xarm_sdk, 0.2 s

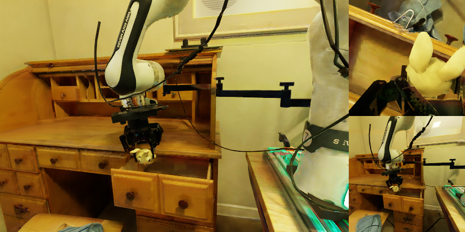R 488 -119 2, -19 8 -98, 92 37 -14, 52. Camera 233 402 266, 26 -95 -20, -97 -26 -3
arm.set_servo_cartesian([488.3, -119.4, 2.1, -171.6, -8.1, 111.0])
arm.set_gripper_position(535)

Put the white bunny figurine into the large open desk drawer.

arm.set_servo_cartesian([475.4, -125.9, -30.3, -172.0, -7.5, 109.1])
arm.set_gripper_position(124)
